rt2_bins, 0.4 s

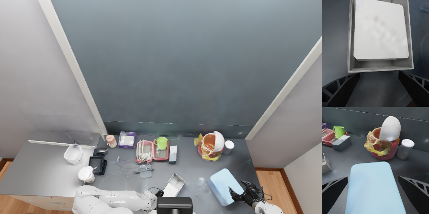R 265 -411 229, 76 31 -57, 39 -92 1, 89. L 192 37 45, 16 -36 -92, -56 -80 21, 80. Camera -61 47 1329, 65 2 -76, 3 -100 1

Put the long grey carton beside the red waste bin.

0 128 128 128 128 128 128 2 143 117 127 128 128 128 29
